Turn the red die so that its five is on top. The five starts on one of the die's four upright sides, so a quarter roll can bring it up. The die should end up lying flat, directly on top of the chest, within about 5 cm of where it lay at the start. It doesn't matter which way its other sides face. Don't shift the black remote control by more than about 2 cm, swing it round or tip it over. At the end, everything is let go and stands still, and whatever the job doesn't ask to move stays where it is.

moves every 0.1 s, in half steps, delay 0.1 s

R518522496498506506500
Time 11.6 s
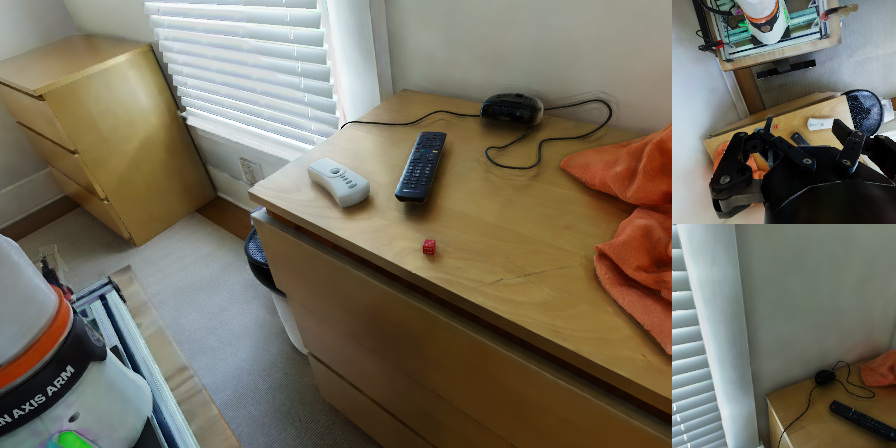C539 R467515372490598483457511590088e390446299

R534544491497512510500
R552566487496518515500
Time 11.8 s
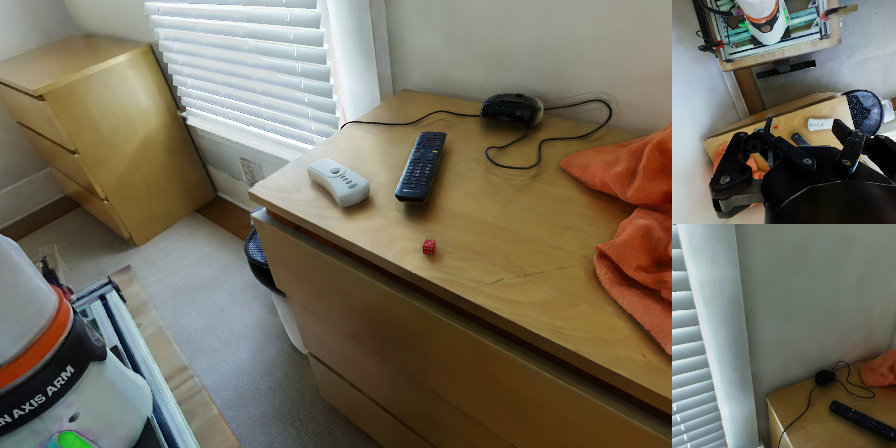C539 R468517372488598483458511590088e392446300

R564578485496524519500
R568582486496526522500
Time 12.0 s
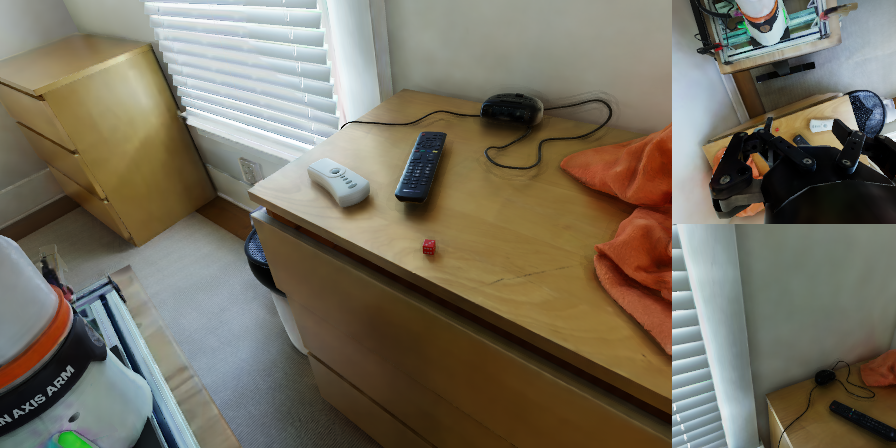C539 R471521371485597483461510591088e394445302

R552562491498522516500
R550558497498522516500
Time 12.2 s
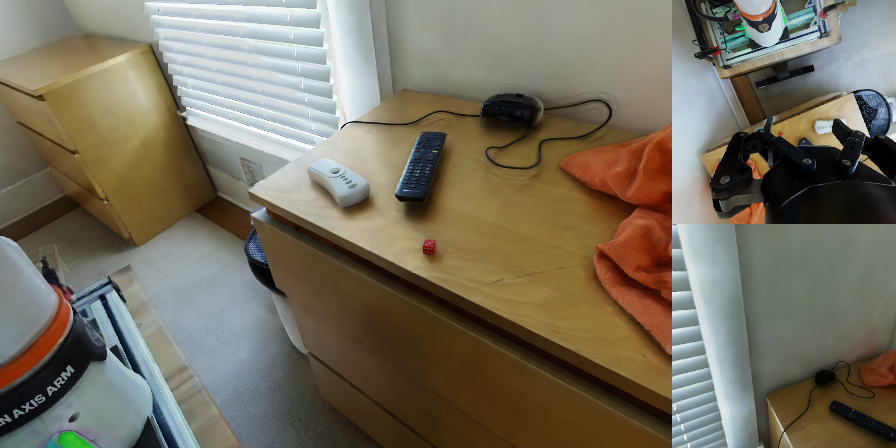C539 R477529369477596482466510594088e401443306

R550556500500522517500
R554558501501526518500
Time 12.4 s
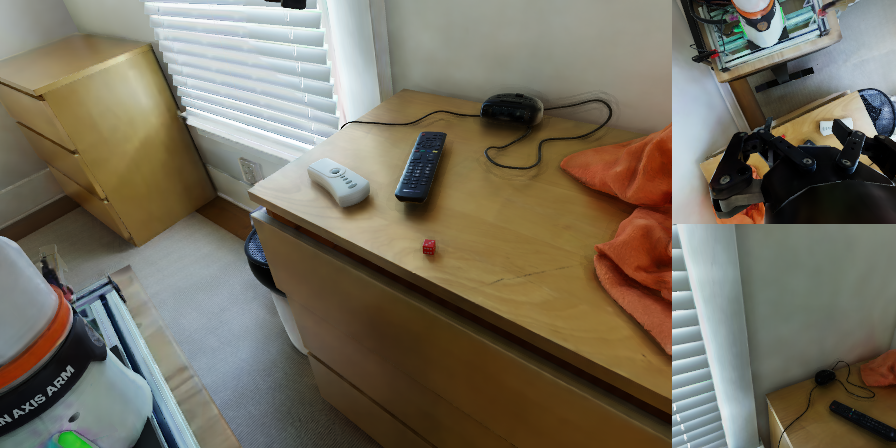C539 R479534368473595482469510595088e405443309

R548546503501522516500
R552550501502522517500
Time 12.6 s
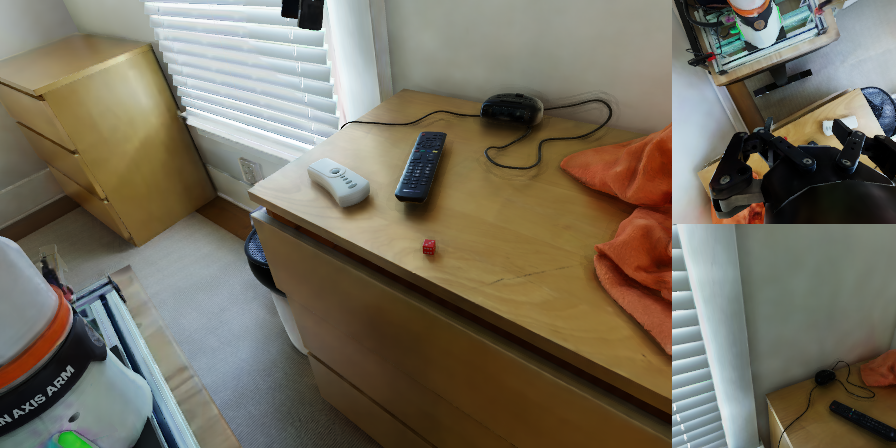C539 R482537367470594483473509596088e409442311

R553554502501524518500
R559562502502526521500
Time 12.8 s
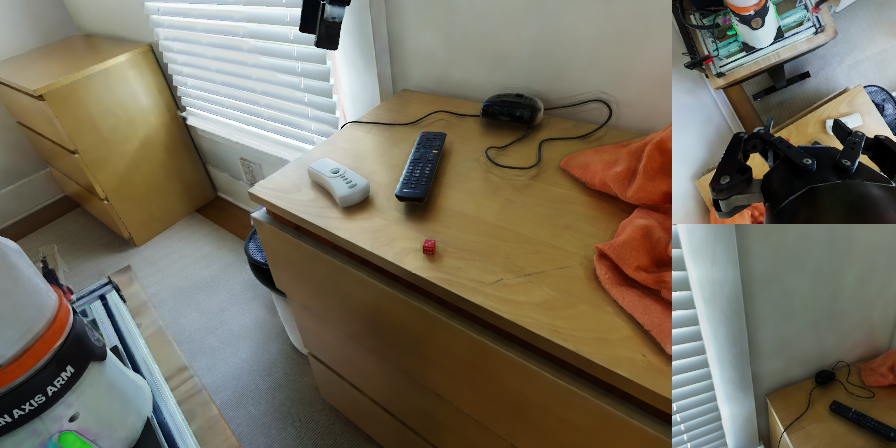C539 R485541366466593484477508597088e414442313

R550550503502522517500
R554554505502524517500
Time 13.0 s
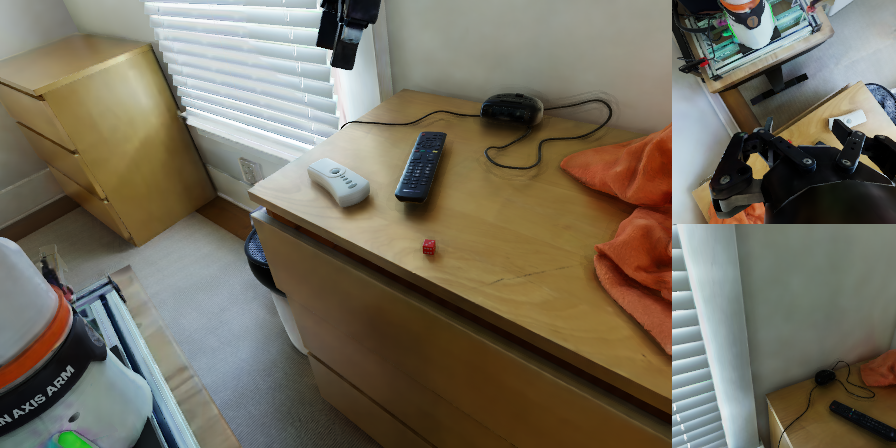C539 R488546365461591486481507598088e419443316

R555558504502524517500
R560564503503526520500
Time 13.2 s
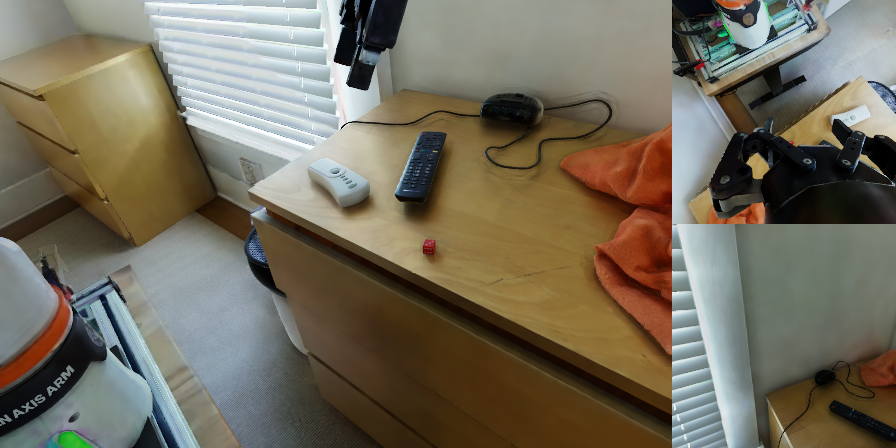C539 R492552365455589488487506599088e427444319

R550552503502522517500
R553556502504524518500
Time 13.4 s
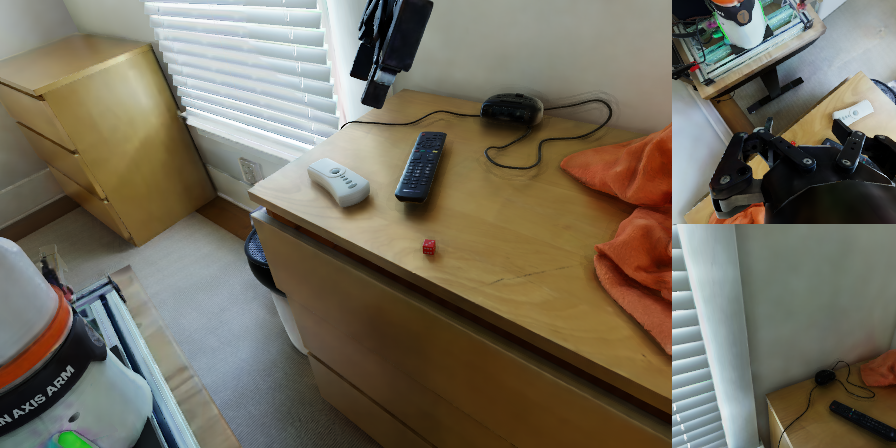C539 R495556364452587490491506599088e431445321

R555560504506524519500
R560566503506526519500
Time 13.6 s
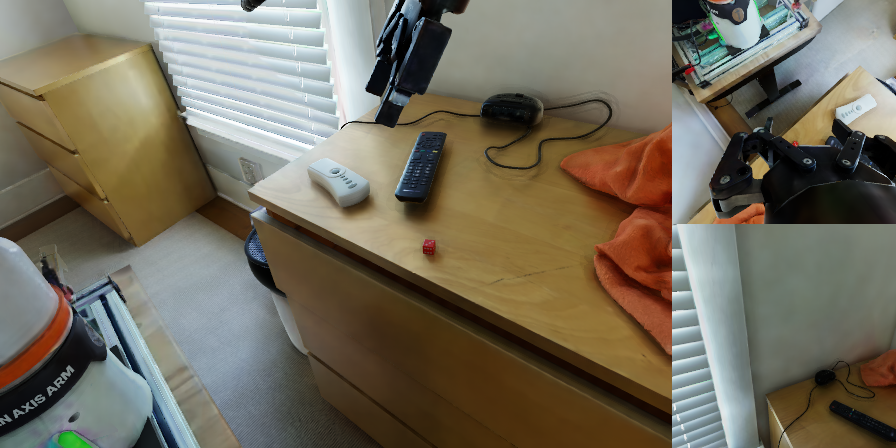C539 R498560363448585493496506600088e437447323

R553554502505522516500
R554558501507522518500
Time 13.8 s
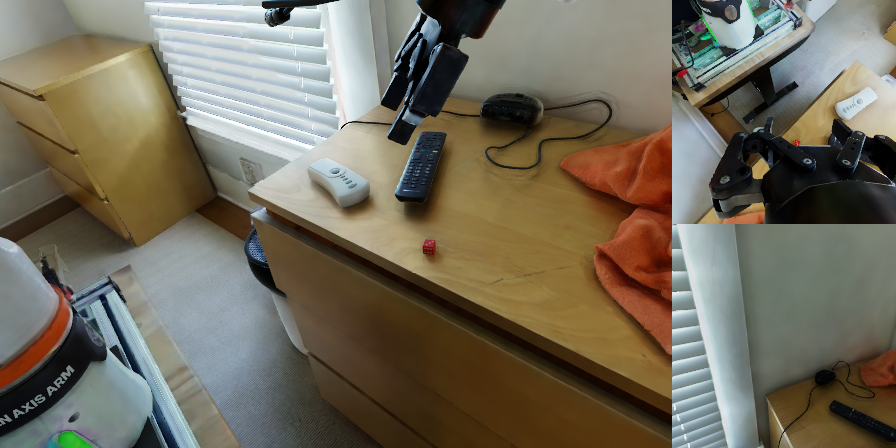C539 R501565363444583497502505600088e443450324

R556562502508522519500
R559568502509524522500
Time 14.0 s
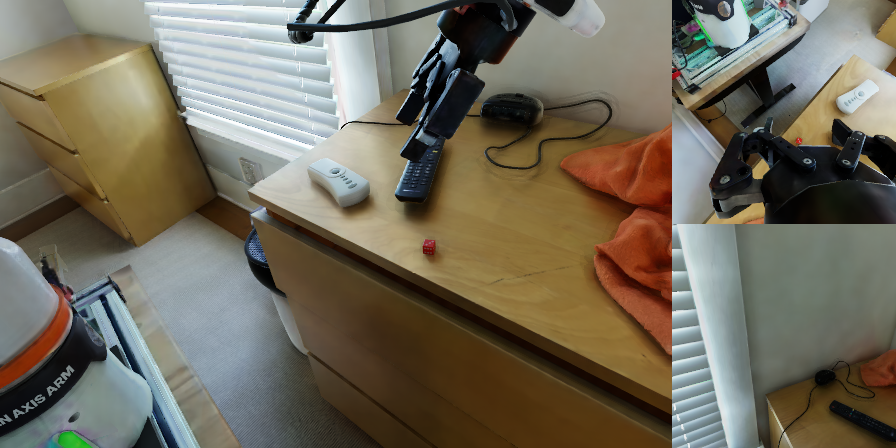C539 R504570362441581500507505600088e449453326

R549554502507520518500
R550558500508520519500
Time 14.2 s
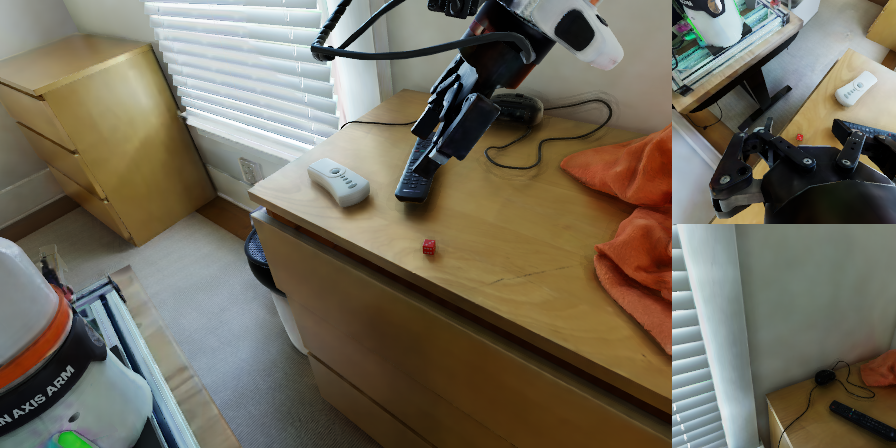C539 R508577362437578506514504599088e456457327

R549560502512520521500
R550562500512522524500
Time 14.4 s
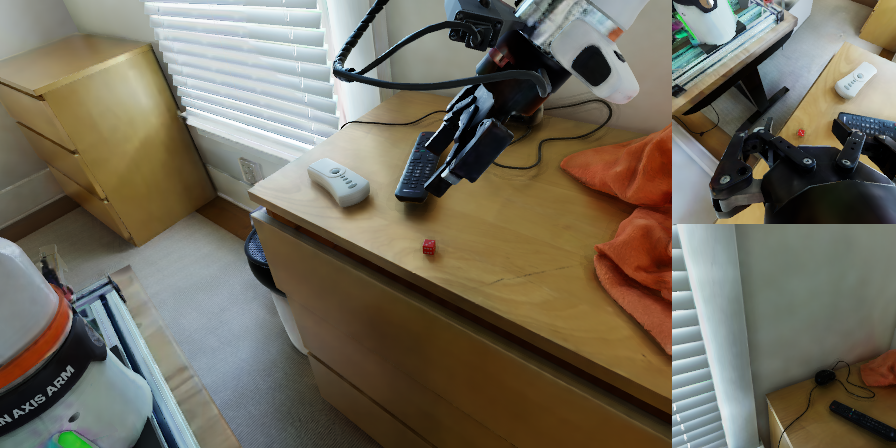C539 R511582362435575510519504598088e462461328

R544550498512518521500
R538546499511518518500
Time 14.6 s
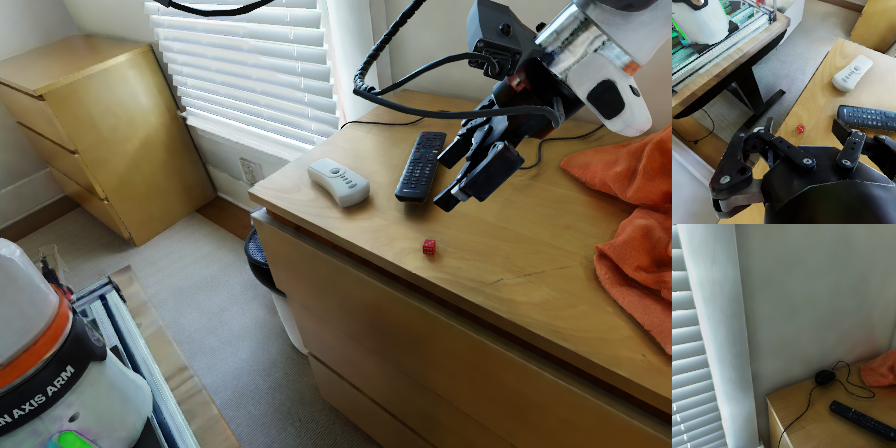C539 R514587361432572515524503597088e467466328

R532538501511516516500
R526530505509514514500
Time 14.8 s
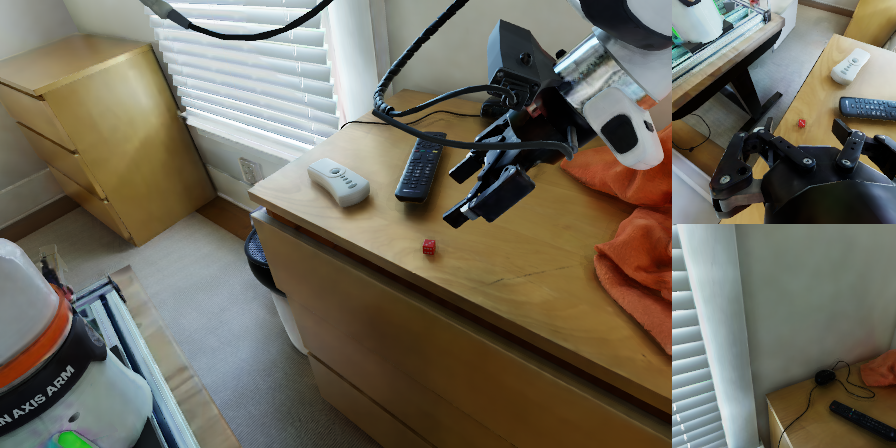C539 R516592360431570519528503596088e471470328

R522522504510512513500
R522516504509510512500
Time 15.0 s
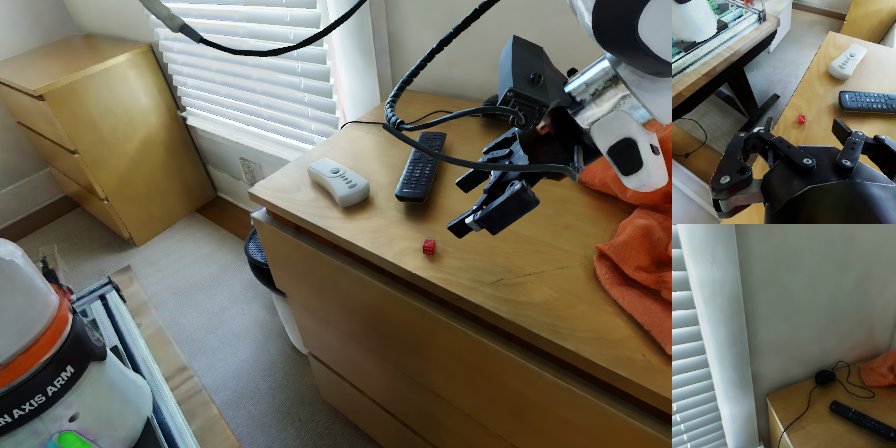C539 R517595360430568521531502595088e474473327

R518510503509508512500
R518506503508508509500
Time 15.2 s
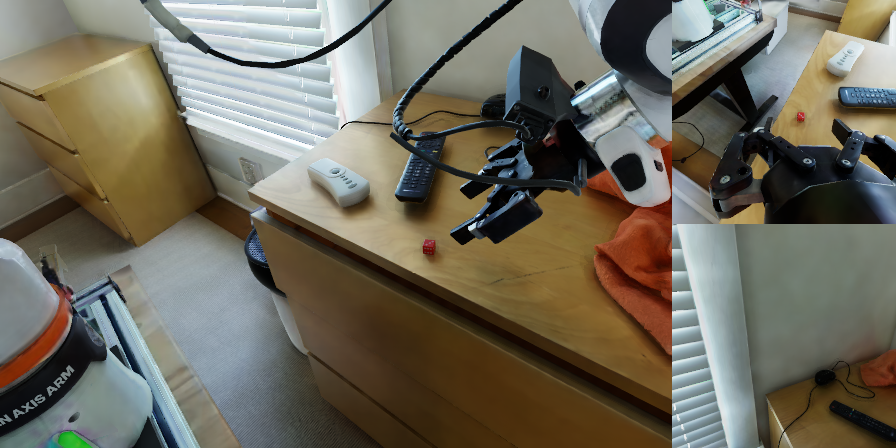C539 R518596360429566523533502594088e475475327

R515506504508508509500
R515506504508508509500
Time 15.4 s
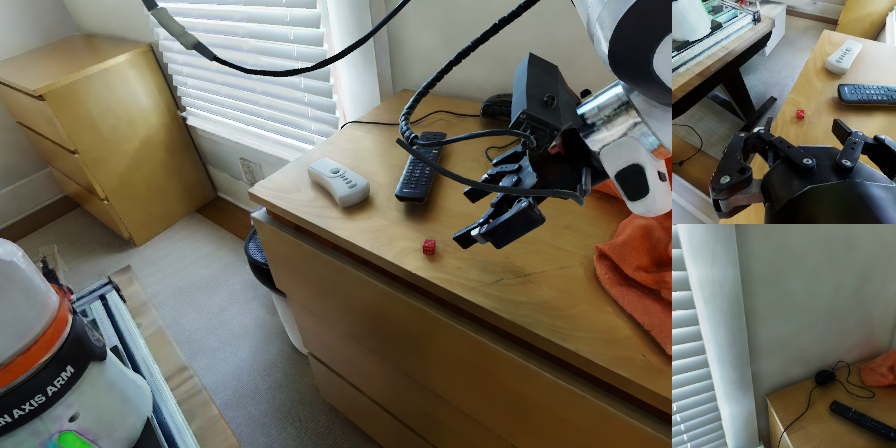C539 R518598360428565525534502594088e477477327

R513504502508506509500
R510500503507506508500
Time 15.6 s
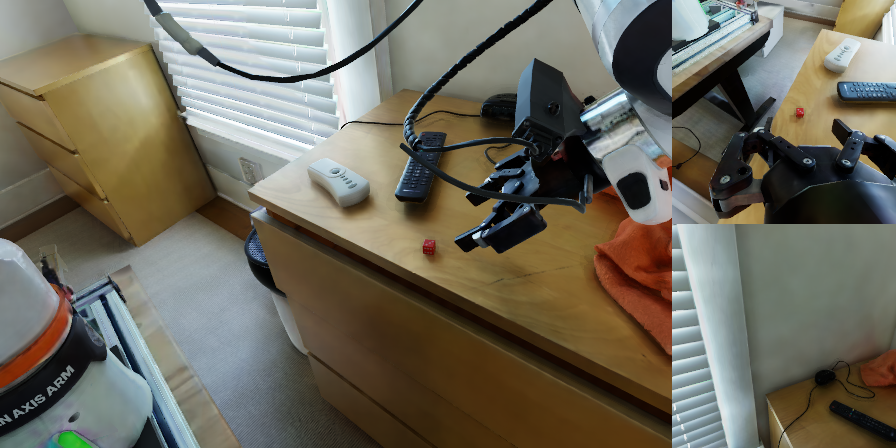C539 R519599360428564526535502593088e478478327

R510494503506504505500
R508490503506502505500
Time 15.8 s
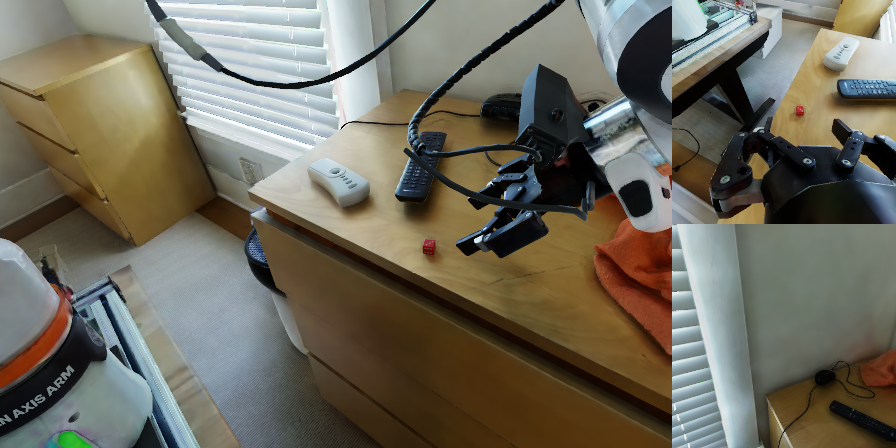C539 R519600360428564527536502593088e479480326

R506486505506502505500
R505486504506502505500
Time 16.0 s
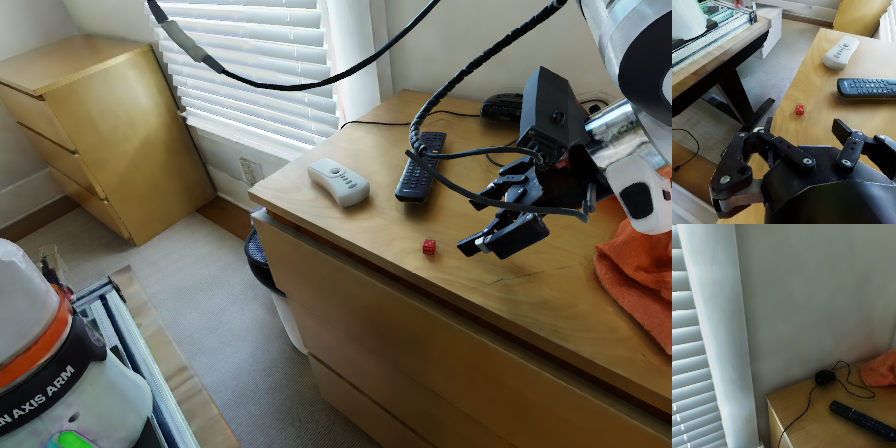C539 R520601360428564527536502593088e479480326

R505488504505502504500
R504490501
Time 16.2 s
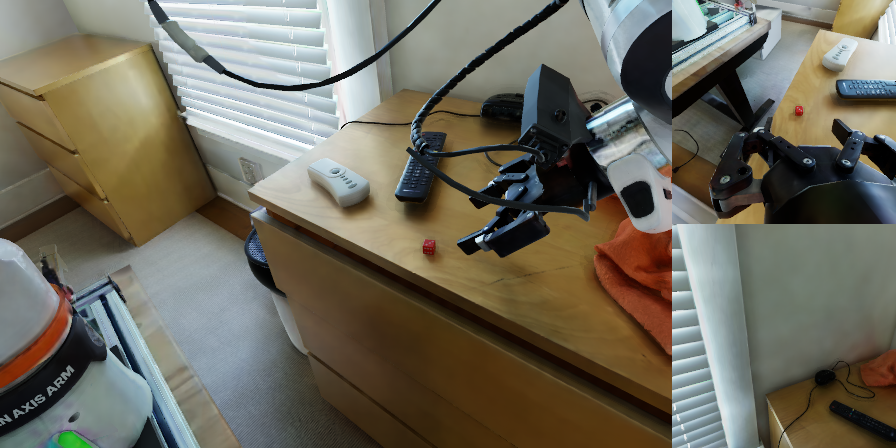C539 R520600361427563528537501593088e479480326

R504494501
hold
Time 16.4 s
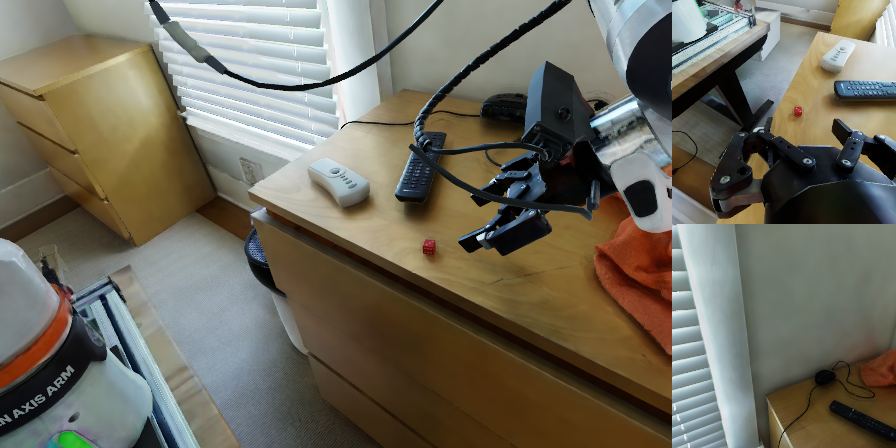C539 R520599361427562529537501593088e479480326

hold
hold
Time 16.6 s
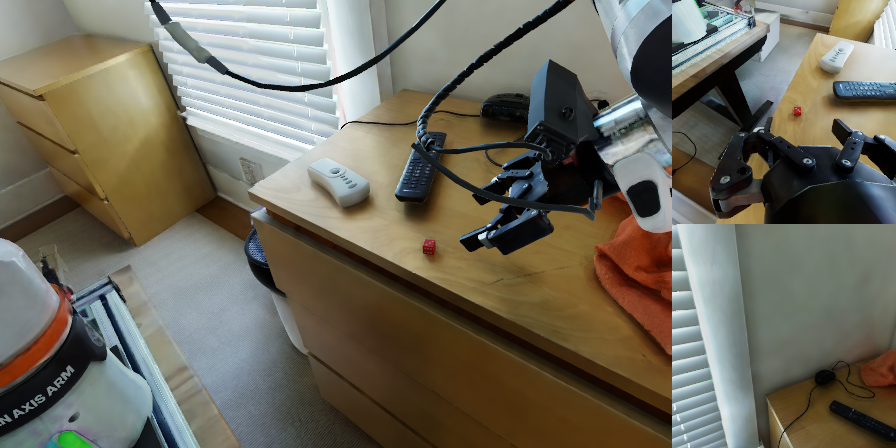C539 R521599361427562529537500593088e480481326

hold
hold
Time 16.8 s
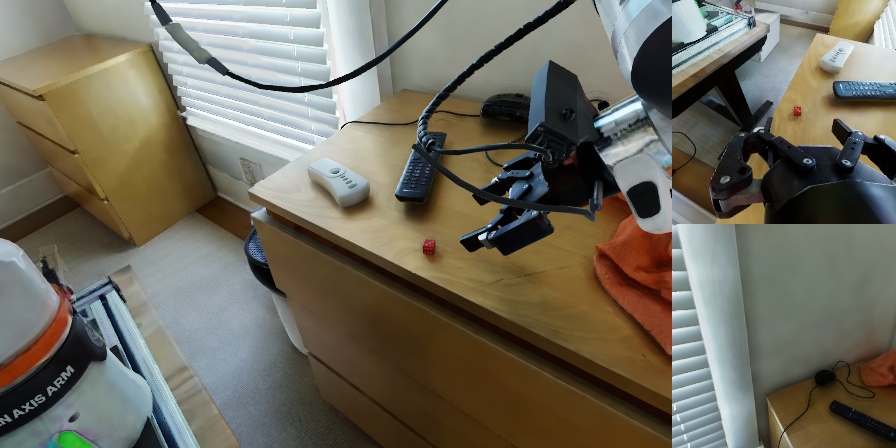C539 R521599361427562529537500593088e480481326

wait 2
R481516508500500500483
R469530514500500500483
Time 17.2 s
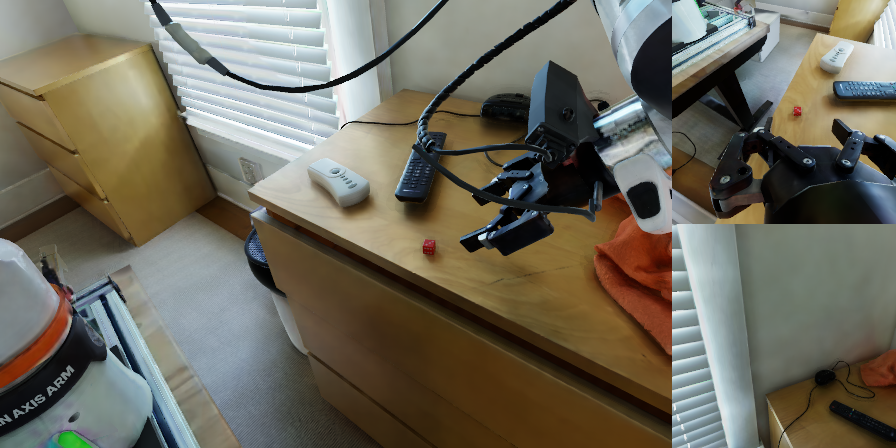C539 R520599361427561529537500593086e480481326

R466532515500500500486
R463538512500502497483
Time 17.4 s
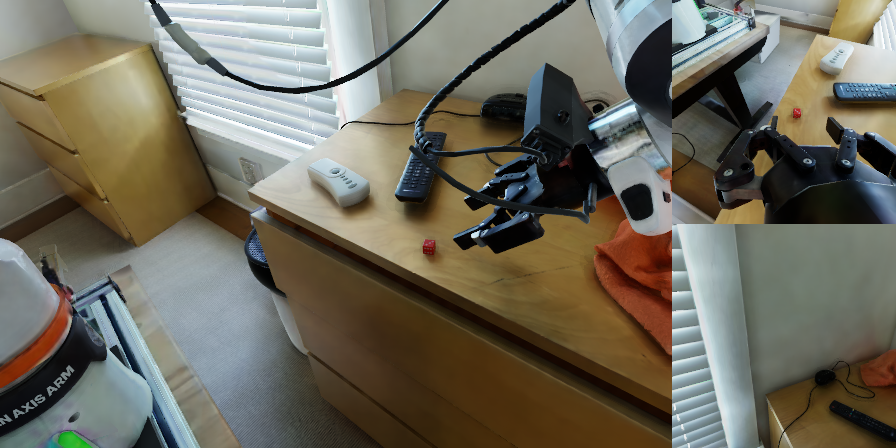C539 R519600362426560529537500593073e480481326

R466538512498502496487
R468536509498502496490
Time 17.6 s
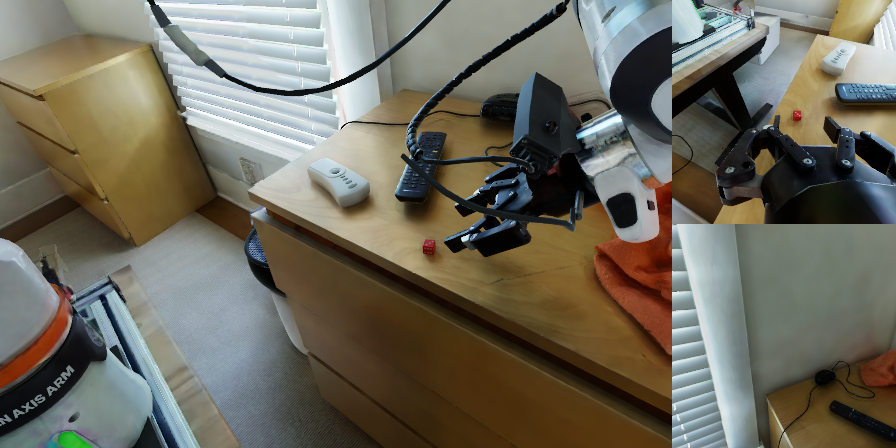C539 R516603363426560530537500593058e480482327

R474528508
R478526506
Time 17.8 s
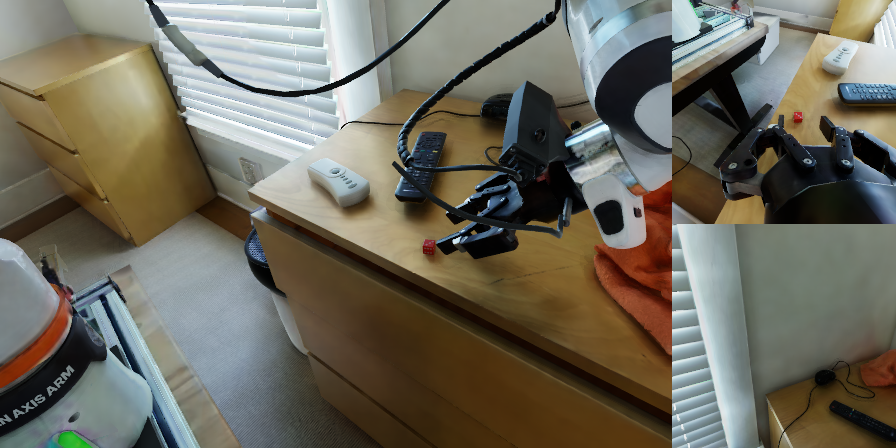C539 R515604364425560530537500593058e480482327

R482524504
R482522504499502494500
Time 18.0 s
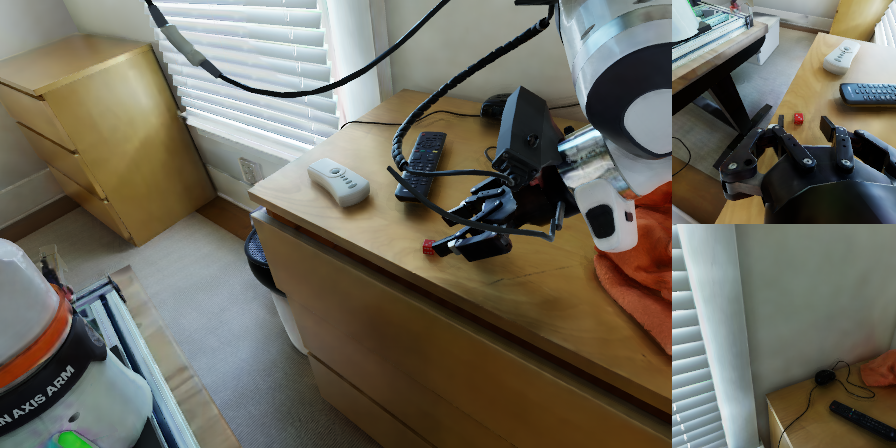C539 R513606364425559530537500593058e480482327

R483522502499502494500
R483522502
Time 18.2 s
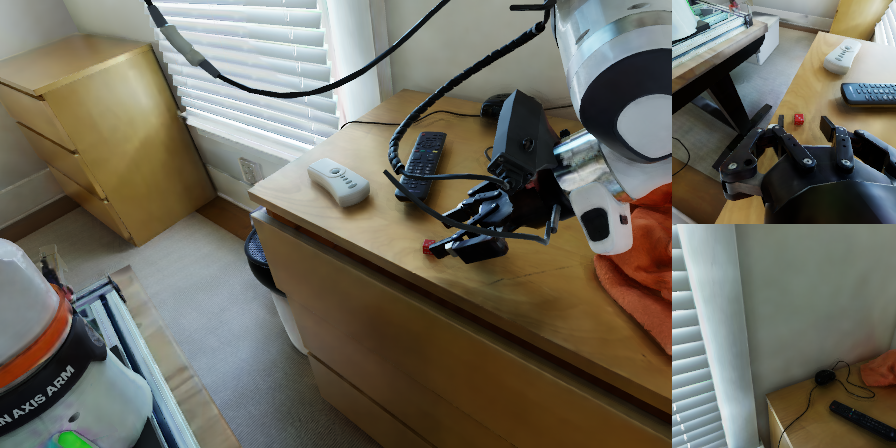C539 R513607365425559530537500593058e480482328

R482522504496500495500
R485520504496500495500
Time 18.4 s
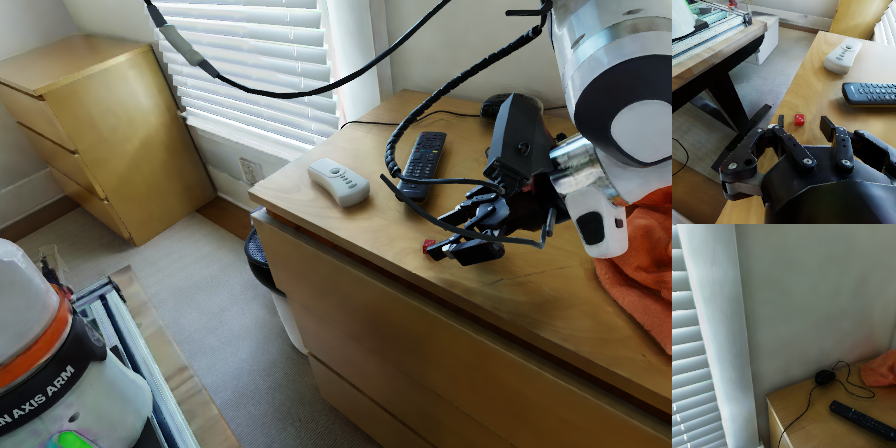C539 R512608365426559530538500593058e480482328

R489516502
R492512501
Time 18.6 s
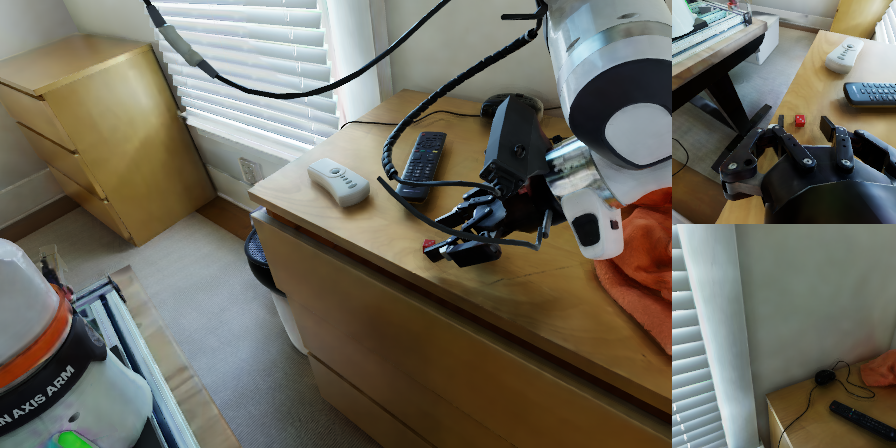C539 R511609365425560530537500593058e480482328

R494510498
R494510498
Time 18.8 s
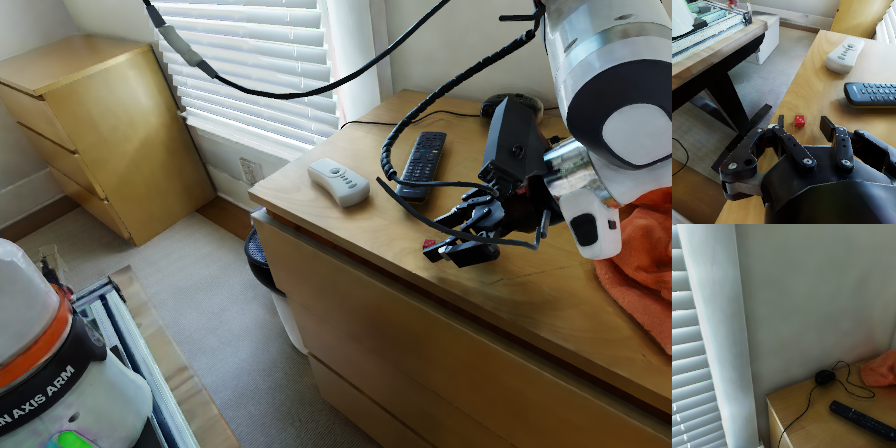C539 R511609365425560530537500593058e480482328

R494510498
R493506500
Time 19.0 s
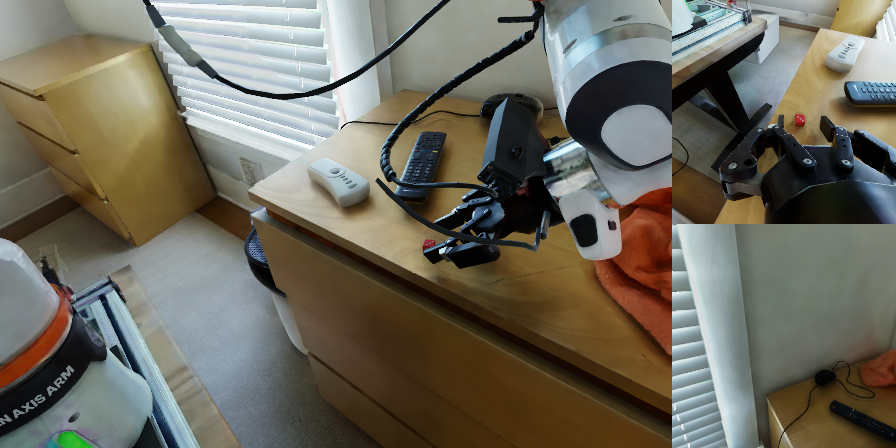C539 R511610365426560530538500593058e480482328

R493500500
R496496499
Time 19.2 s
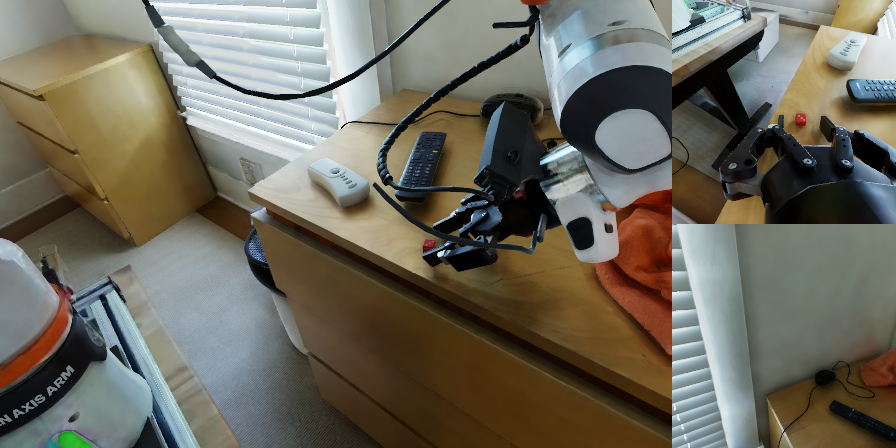C539 R511611365426561530538501593058e480482328

R498492499
R501492498
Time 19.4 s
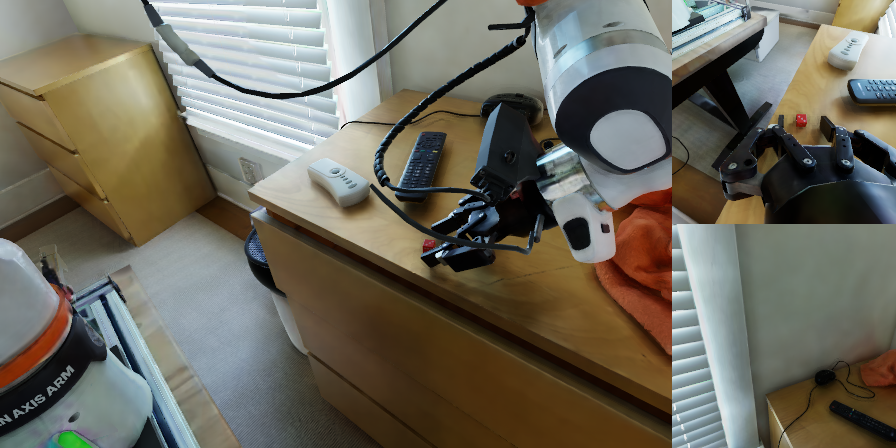C539 R510611365427561529538501593058e479482329

R501494498
hold
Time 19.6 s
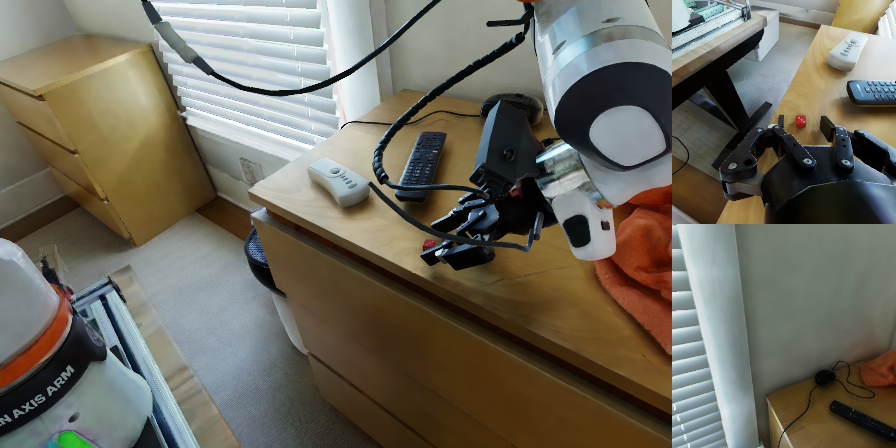C539 R510610365427562529538500593058e479481329

hold
hold
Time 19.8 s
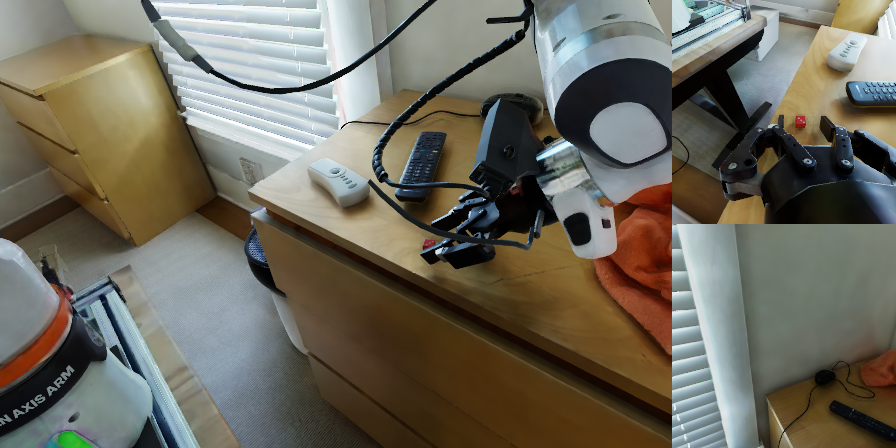C539 R510609365427562530538500593058e479481328

hold
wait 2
R500502500500500500460
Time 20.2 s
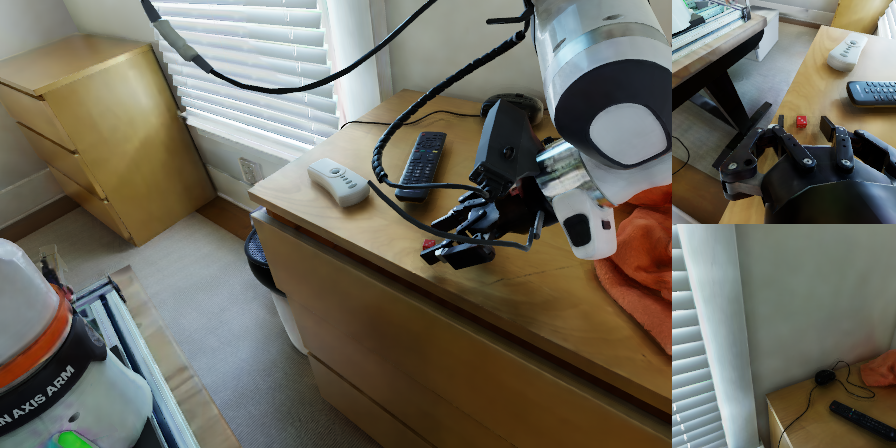C539 R510610365427562530538500593058e479481328

R500502500500500500460
R500502500500500500460
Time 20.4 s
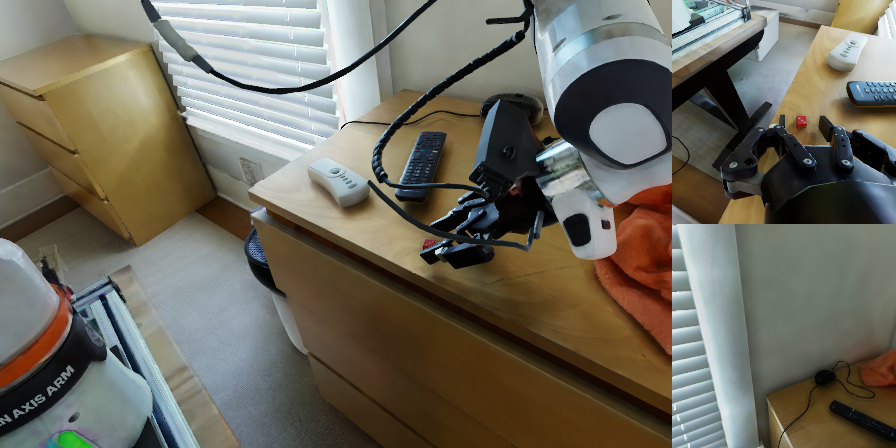C539 R510610365427562530538500593045e479481329

R500502500500500500460
R500502500500500500466
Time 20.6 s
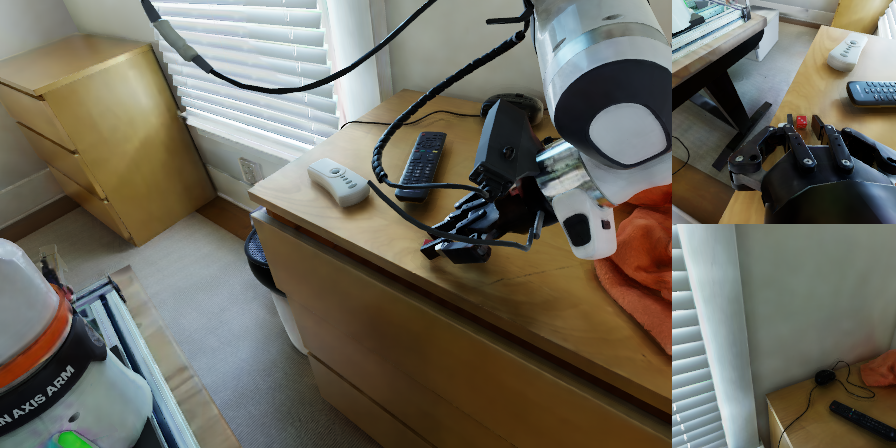C539 R510610365427562530538500593029e479481329

R500502500500500500476
R500502500500500500486
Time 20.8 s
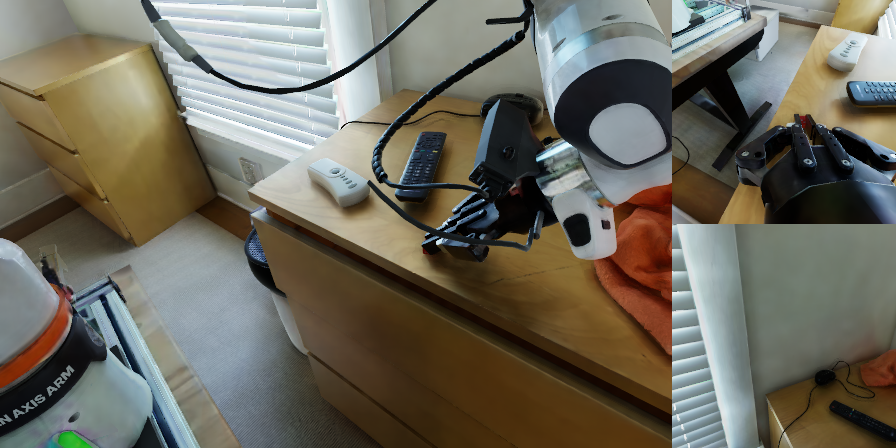C539 R510610365427562530538500593014e479481329

R500502500500500500486
R500494500500500500486
R500488500
R500476500
R500466500
R497468500
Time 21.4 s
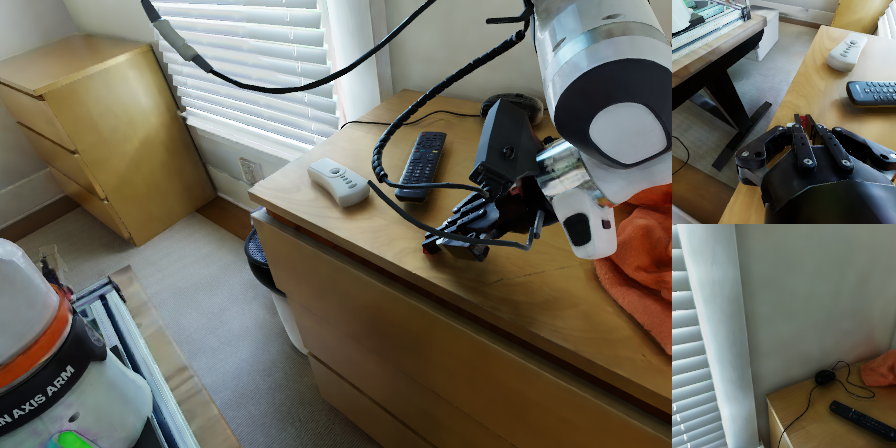C539 R510609365427562530538500593014e479480328

R496472499
R493478500
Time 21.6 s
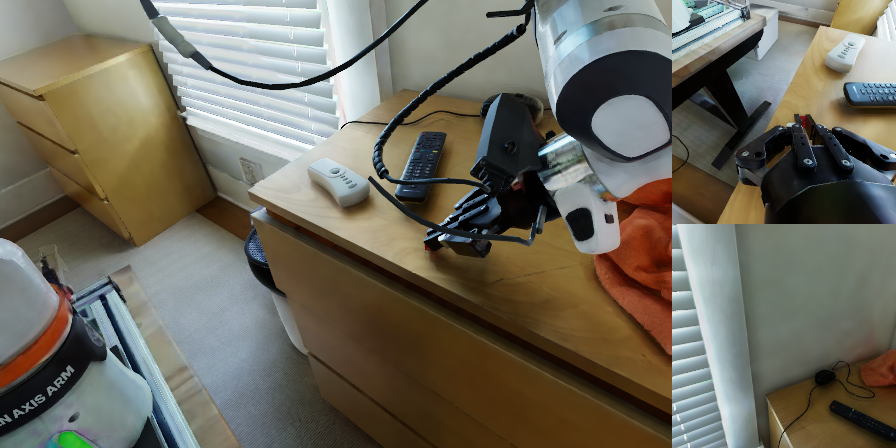C539 R511608365428562530538500593014e478479328

R491482498
R492484497
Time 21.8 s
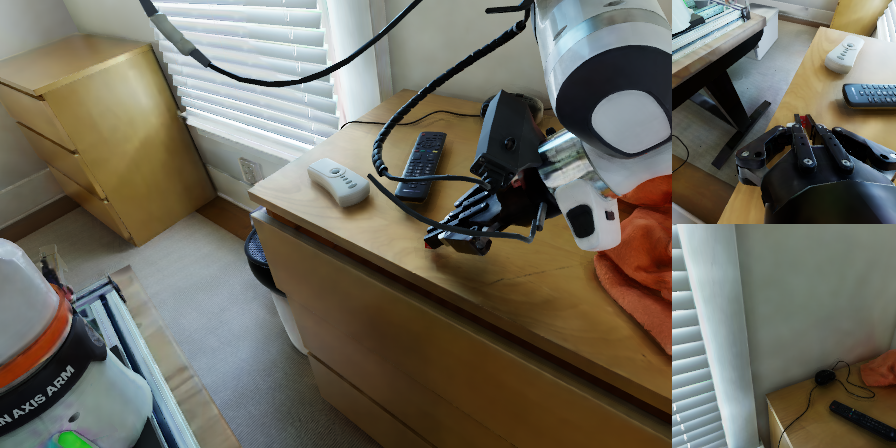C539 R511607366428563530538499593014e478479328

R492484497
R494484498
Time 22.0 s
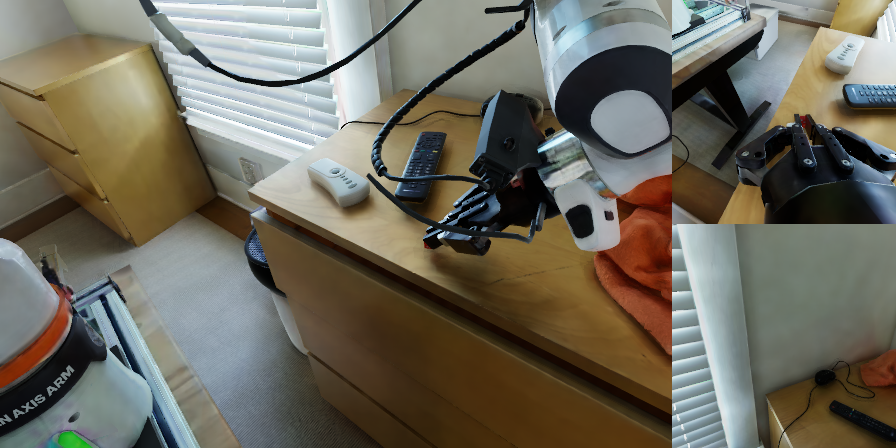C539 R511607365428562530538499593014e478479328

R496486499
R497492500
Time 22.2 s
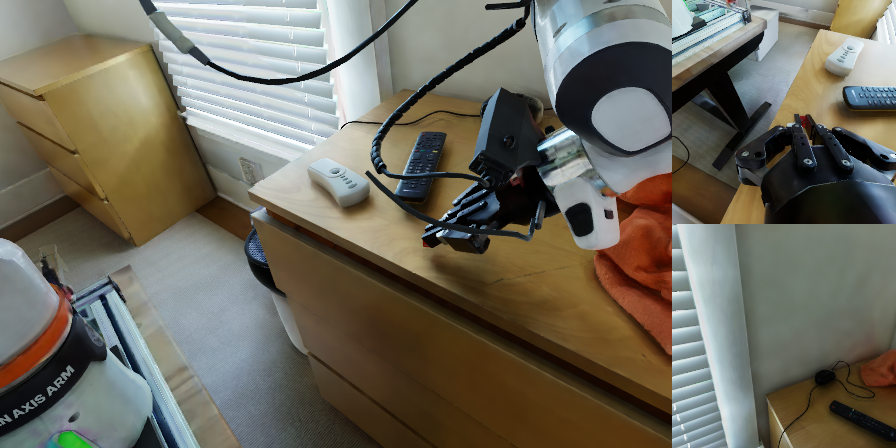C539 R510606365427562530538499593014e477478328

hold
hold
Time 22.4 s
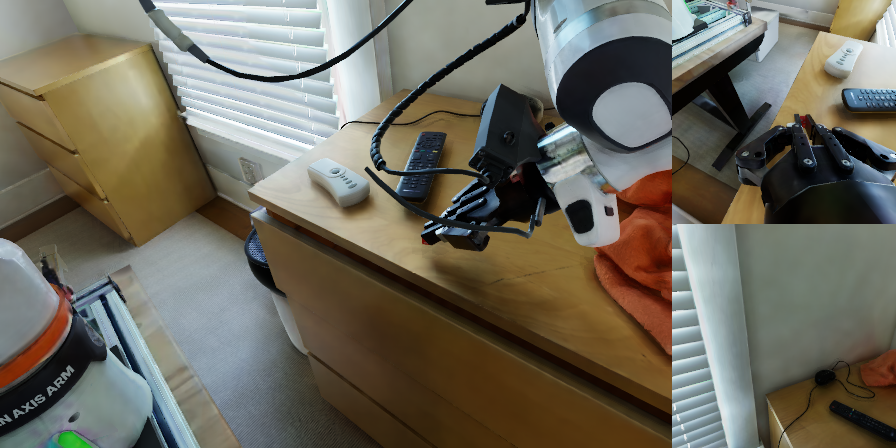C539 R510605365427562530537499593014e477478328

hold
hold
hold
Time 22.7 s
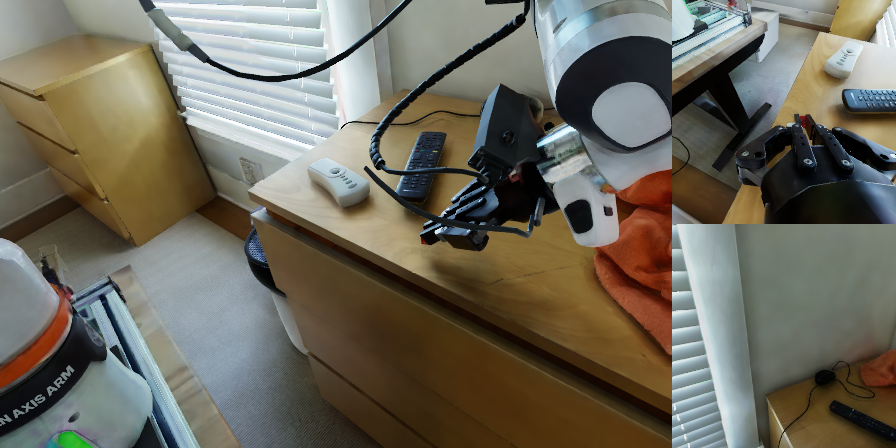C539 R510605365427562530538500593014e477478328

hold
R501502498496502492490
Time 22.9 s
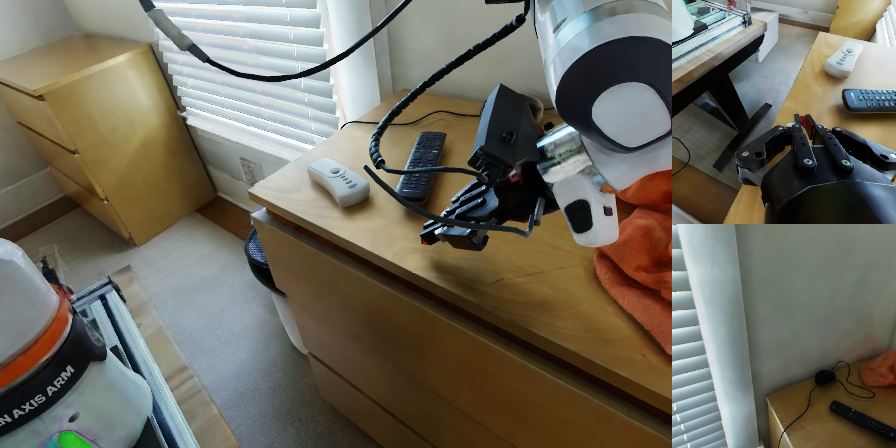C539 R510605365427562530538500593014e477478328

R500502500493504482490
R500500500487508468490
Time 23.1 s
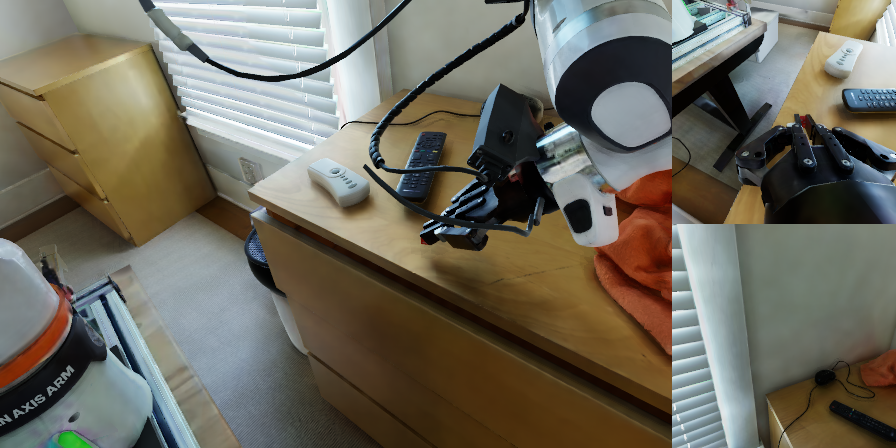C539 R510606365428563530538500592014e476477328

R497496500481510458490
R494490501479510452490
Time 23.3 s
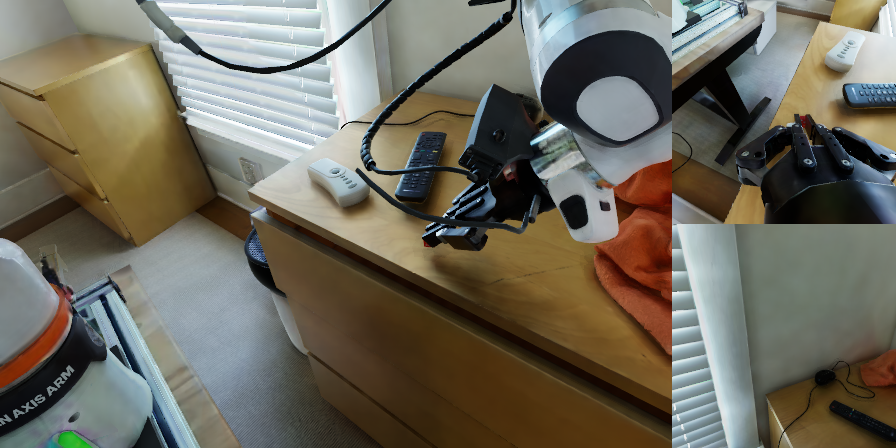C539 R511607365435570528540501591014e473473329

R490486500478512449490
R487486498478512449490
